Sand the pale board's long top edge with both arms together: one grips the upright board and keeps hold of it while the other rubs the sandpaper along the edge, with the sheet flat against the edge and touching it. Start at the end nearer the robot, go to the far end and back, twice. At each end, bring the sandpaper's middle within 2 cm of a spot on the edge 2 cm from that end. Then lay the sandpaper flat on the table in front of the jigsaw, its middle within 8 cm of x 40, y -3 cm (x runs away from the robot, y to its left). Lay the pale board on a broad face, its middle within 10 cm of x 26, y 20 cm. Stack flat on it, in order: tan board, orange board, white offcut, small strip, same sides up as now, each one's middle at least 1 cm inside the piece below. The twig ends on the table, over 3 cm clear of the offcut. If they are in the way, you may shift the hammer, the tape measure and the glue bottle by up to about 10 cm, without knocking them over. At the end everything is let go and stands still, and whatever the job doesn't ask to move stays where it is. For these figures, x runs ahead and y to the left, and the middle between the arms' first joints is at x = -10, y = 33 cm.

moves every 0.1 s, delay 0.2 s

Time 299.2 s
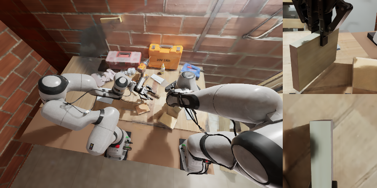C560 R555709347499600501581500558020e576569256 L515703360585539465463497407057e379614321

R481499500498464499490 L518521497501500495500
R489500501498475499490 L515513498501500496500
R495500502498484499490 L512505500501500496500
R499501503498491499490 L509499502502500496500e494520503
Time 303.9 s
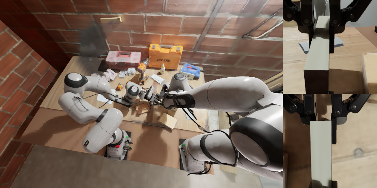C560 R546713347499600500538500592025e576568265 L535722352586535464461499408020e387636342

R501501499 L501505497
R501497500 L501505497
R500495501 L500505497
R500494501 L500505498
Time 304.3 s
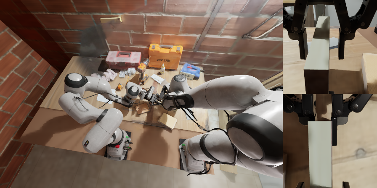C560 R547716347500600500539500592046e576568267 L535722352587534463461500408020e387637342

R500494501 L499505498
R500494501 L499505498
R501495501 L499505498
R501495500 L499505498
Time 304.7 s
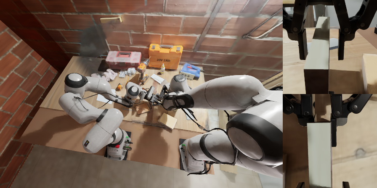C560 R547716347500600500539500592046e576568267 L536722352587534463461500408020e387637342

R502486498499501500506 L499505498
R502476498499501500506 L499505498
R507468497499507500516 L499505498
R511463497499512500510 L499505498
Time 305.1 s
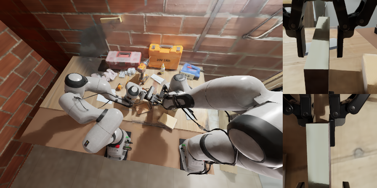C560 R547714347500600500539500592049e576568265 L536722352587534463461500408020e387637342

R520469494498521500512 L499505498
R527475493498528500500 L499505498
R532485491497535500506 L499505498
R535492490496539500500 L499505498
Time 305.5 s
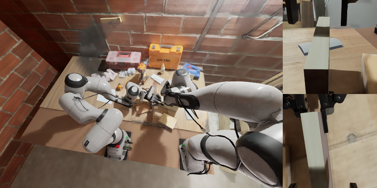C560 R551704347503600498552500586063e578569256 L536722352587534463461500408020e387637342

R537496488495542500507 L499505498
R537498488495542501500 L499505498
R537499488495542501507 L499505498
R536500488495541501500 L499505498
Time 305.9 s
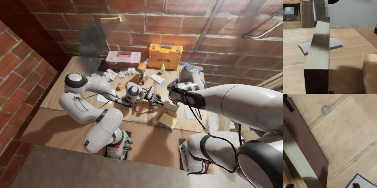C560 R563701345504600493581500559069e577569250 L536722352587534463461500408020e387637342

R537510488496535501505 L499505498
R538518488497530502500 L499505498
R537536488498520502500 L499505498
R536552489499513502500 L499505498
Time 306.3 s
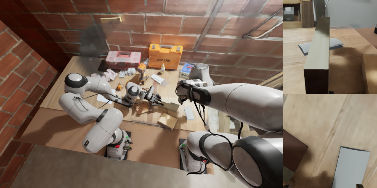C560 R576701342503599488598500522075e576569250 L536722352587534463461500408020e387637342

R527564493499507502500 L499505498
R519571495498503502500 L499505498
R508567498498501502500 L499505498
R502562500498500502500 L499505498
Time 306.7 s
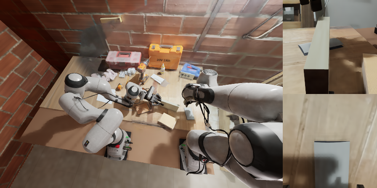C560 R587711339501599488600500507076e576569256 L536722352587534463461500408020e387637342

R499545501498499502500 L499505498
R499529501 L499505498
R500516502 L499505498
R501508504 L499505498
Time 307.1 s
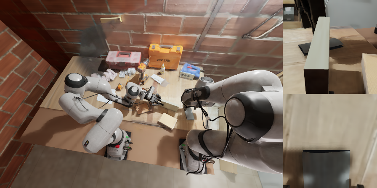C560 R588725338500599487600501507076e579568272 L536722352587534463461500408020e387637342

R502506504 L499505498
R501506503 L499505498
R501507502 L499505498
R500507501 L499505498
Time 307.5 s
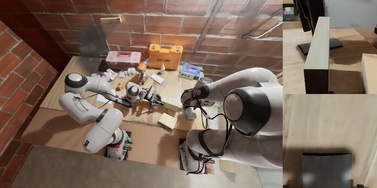C560 R588727339500599486600501507076e580569276 L536722352587534463461500408020e387637342

R499506500 L499505498
R499504500 L499505498
R499501501 L499505498
L499505498
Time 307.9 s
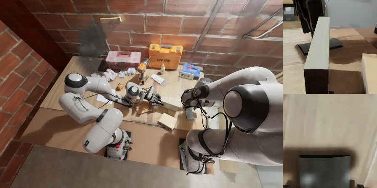C560 R589728339499599486600502506076e581569278 L536722352587534463461500408020e387637342

R499498501 L499505498
R499498500 L499505498
R499498499 L499505498
R499498499 L499505498
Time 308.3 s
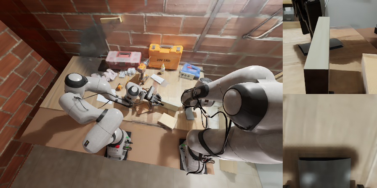C560 R589729339499599486600502506076e581569279 L536722352587534463461500408020e387637342

R500498499 L499505498
R500498499 L499505498
R500498499 L499505498
R500498499 L499505498
R501505498 L499505498
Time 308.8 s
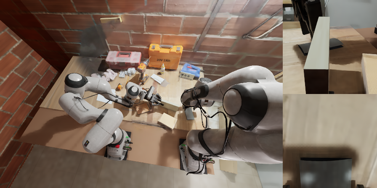C560 R588729339499599486600502507076e581569279 L536722352587534463461500408020e387637342

R501511496 L499505498
R501516496 L499505498
R501521496 L499505498
R501522496 L499505498
R501520496 L499505498
R501516497 L499505498
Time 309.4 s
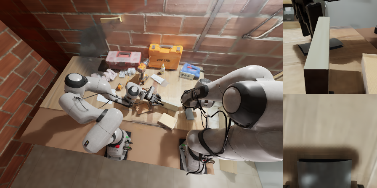C560 R589731339499599487600502508076e582570281 L536722352587534463461500408020e387637342

R501511498 L499505498
R501507500 L499505498
R501505501 L499505498
R501505501 L499505498
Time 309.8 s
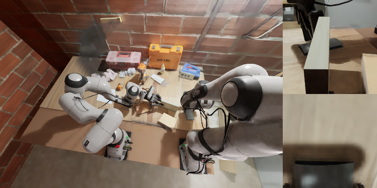C560 R589734338499599486600502508076e583571285 L536722352587534463461500408020e387637342

R501505501 L499505498
R501505500 L499505498
R501504500 L499505498
R501503500 L499505498
L499505498
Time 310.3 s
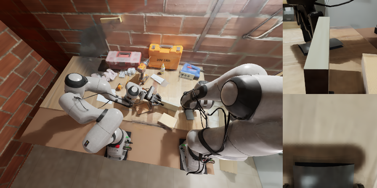C560 R589735338499599486600502508076e583571286 L536722352587534463461500408020e387637342

L499505498
L499505498
L499505498
L499505498
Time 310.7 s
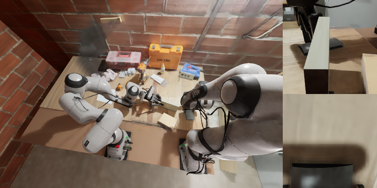C560 R589736338499599486600502507076e583571287 L536722352587534463461500408020e387637342

L499505498
R499500500500500500493 L499505498
R499500500500500500493 L499505498
R499500500500500500460 L499505498
R498499496499500501460e499499498 L499505498
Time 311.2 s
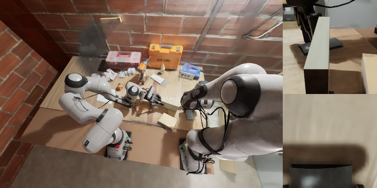C560 R589735339499599487600502506073e583571287 L536722352587534463461500408020e387637342

R497499495499499501460 L499505498
R500500500500500500460 L499505498
R500500500500500500460 L499505498
R501500500500500500460 L499505498
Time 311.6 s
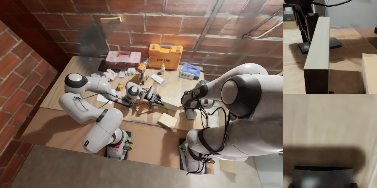C560 R590735340499599487600501506063e583571287 L536722352587534463461500408020e387637342

L499505498
R500488500 L499505498
R500477500500498500490 L499505498
R499457500500495500490 L499505498
R499438499501492500490 L499505498
R495421498502487500490 L499505498
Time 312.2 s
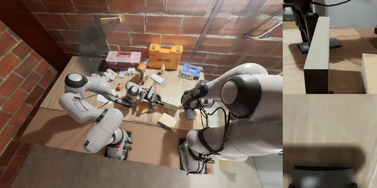C560 R590734340500599486600501506063e583571284 L536722352587534463461500408020e387637342

R491411496503483501490 L499505498
R479416495503477501490 L499505498
R469426496503472502490 L499505498
R455446498503466503490 L499505498
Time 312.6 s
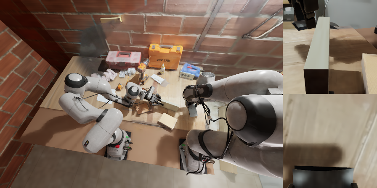C560 R591716342503599485599500516063e579568267 L536722352587534463461500408020e387637342

R447463499502461504490 L499505498
R440477500502458506490 L499505498
R436485501502456507490 L499505498
R434491501503456509490 L499505498
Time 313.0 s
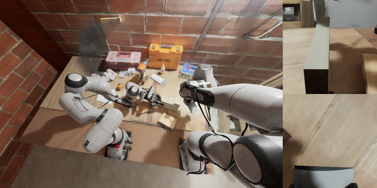C560 R581700343508599489588498547063e577570249 L536722352587534463461500408020e387637342

R433495502504457510490 L499505498
R440501502504463511490 L499505498
R448508501504468510490 L499505498
R462515498502477509490 L499505498
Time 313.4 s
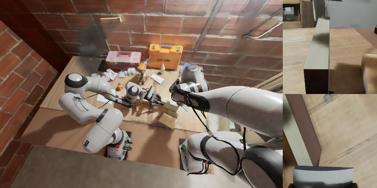C560 R564699344508600495561499579063e579570247 L536722352587534463461500408020e387637342

R473522496501484507490 L499505498
R482523495499491506490 L499505498
R487522495499494505490 L499505498
R489515495498496505490 L499505498
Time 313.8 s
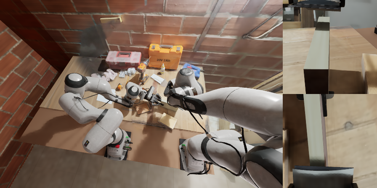C560 R555702345504600500543498590063e580569249 L536722352587534463461500408020e387637342

R490508496499497505490 L499505498
R490503496499497505490 L499505498
R490500496500497505490 L499505498
R490499496500497505490 L499505498
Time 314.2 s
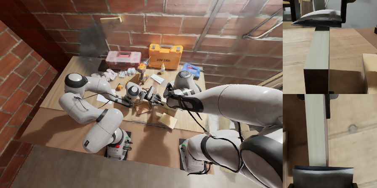C560 R555707345504600499541499591063e579569254 L536722352587534463461500408020e387637342

R490499496500497504490 L499505498
R492499496500498504490 L499505498
R495499496 L499505498
R498499497 L499505498
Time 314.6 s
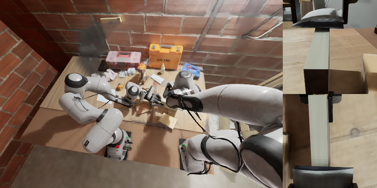C560 R553707345502600499540500592063e579569254 L536722352587534463461500408020e387637342

R501499498 L499505498
R502498499 L499505498
R501498499 L499505498
R501498499 L499505498
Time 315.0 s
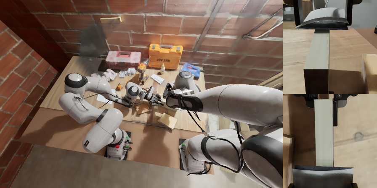C560 R552707344500600498539502592063e580569254 L536722352587534463461500408020e387637342

R501498499 L499505498
R501498499 L499505498
R501498499 L499505498
L499505498
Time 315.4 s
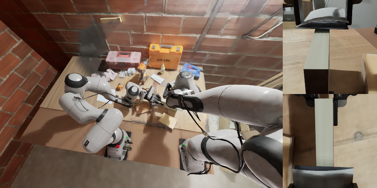C560 R552707344499600499539501592063e580569254 L536722352587534463461500408020e387637342

L499505498
L499505498
L499505498
L499505498
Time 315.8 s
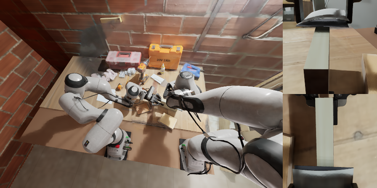C560 R552706344499600499539501592063e580569253 L536722352587534463461500408020e387637342

L499505498
R501502501 L499505498
R503503502 L499505498
R499504503 L499505498
R496504505 L499505498
R486504509 L499505498
R476504513 L499505498
R464505519 L499505498
R455506523 L499505498
R450508526498502499490 L499505498
R448510527497502499490 L499505498
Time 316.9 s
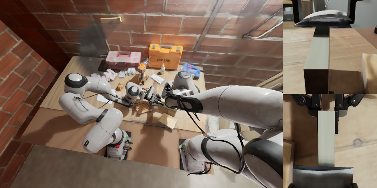C560 R548705345499600501537499593063e579569254 L536722352587534463461500408020e387637342

R451511526497502499490 L499505498
R455512525497502499490 L499505498
R465512521497502499490 L499505498
R474511517497502499490 L499505498
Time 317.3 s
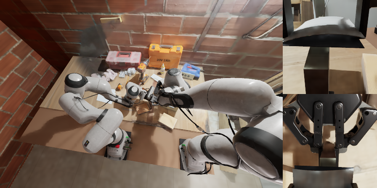C560 R535704350499600501537499593063e576568262 L536722352587534463461500408020e387637342

R484509513498502498490 L499505498
R490507509498502498490 L499505498
R497506505498502498490 L499505498
R502506502499502498490 L499505498
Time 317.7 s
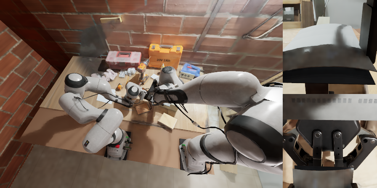C560 R528705353498600500537501593063e574568269 L536722352587534463461500408020e387637342

R512506497498502498490 L499505498
R522506493498502498490 L499505498
R535506487499502498490 L499505498
R544503483 L499505498
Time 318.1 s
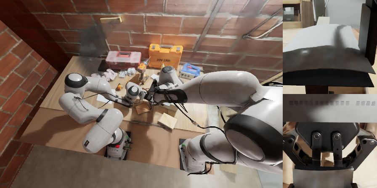C560 R529706354498600499538501593063e574568269 L536722352587534463461500408020e387637342

R549500480 L499505498
R551499478 L499505498
R548499478 L499505498
R543499480 L499505498
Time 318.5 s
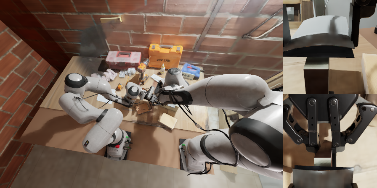C560 R539707350499600498539502592063e576568264 L536722352587534463461500408020e387637342

R533499485 L499505498
R525499489 L499505498
R516500494 L499505498
R510500498 L499505498
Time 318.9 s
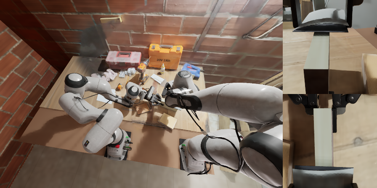C560 R551707345499600499539502592063e580569256 L536722352587534463461500408020e387637342

R504501501 L499505498
R499502504 L499505498
R489502509 L499505498
R479502513 L499505498
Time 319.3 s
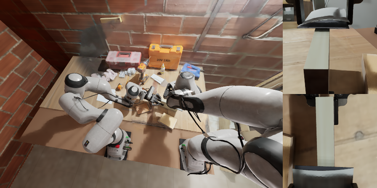C560 R552707343499600499539501592063e580569253 L536722352587534463461500408020e387637342

R466502519 L499505498
R456504523 L499505498
R449507526 L499505498
R447510527497502499490 L499505498
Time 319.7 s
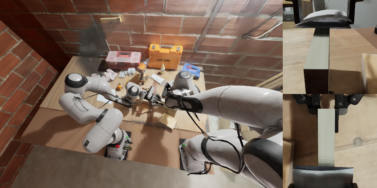C560 R548705345499600501537500593063e579569254 L536722352587534463461500408020e387637342

R450511527497502499490 L499505498
R454512526497502499490 L499505498
R464512521497502499490 L499505498
R473511517497502499490 L499505498
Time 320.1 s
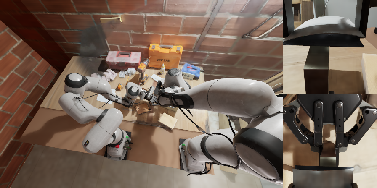C560 R537704350499600501537499593063e576568261 L536722352587534463461500408020e387637342

R483509513498502499490 L499505498
R490507509498502498490 L499505498
R497506505498502498490 L499505498
R502506502498502498490 L499505498
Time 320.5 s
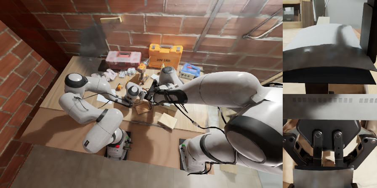C560 R528705353498600500537501593063e574568269 L536722352587534463461500408020e387637342

R511506498498502498490 L499505498
R521506494498502498490 L499505498
R533506488499502498490 L499505498
R542504484 L499505498
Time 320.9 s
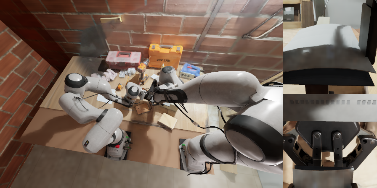C560 R529706353498600499538501593063e574568269 L536722352587534463461500408020e387637342

R547501481 L499505498
R549499479 L499505498
R546499479 L499505498
R542499481 L499505498
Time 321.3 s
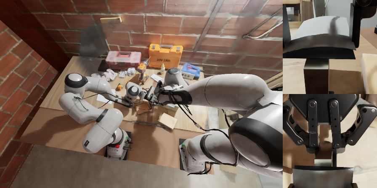C560 R537707351499600498539502592063e576568266 L536722352587534463461500408020e387637342

R532499486 L499505498
R525499490 L499505498
R516500495 L499505498
R510500498 L499505498
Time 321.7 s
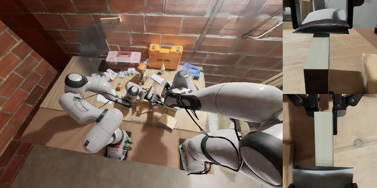C560 R550707345499600499539502592063e579568256 L536722352587534463461500408020e387637342

R507500500 L499505498
R506500501 L499505498
R505500501 L499505498
R505500501 L499505498
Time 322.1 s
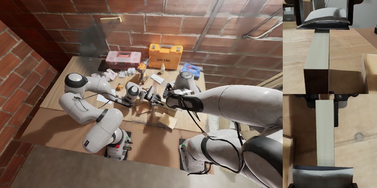C560 R552707344499600499539502592063e580569254 L536722352587534463461500408020e387637342

R505500501 L499505498
R504500501 L499505498
R503500500 L499505498
L499505498
L499505498
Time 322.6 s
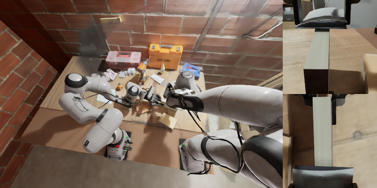C560 R553707344499600499539502592063e580569254 L536722352587534463461500408020e387637342

L499505498
L499505498
L499505498
L499505498
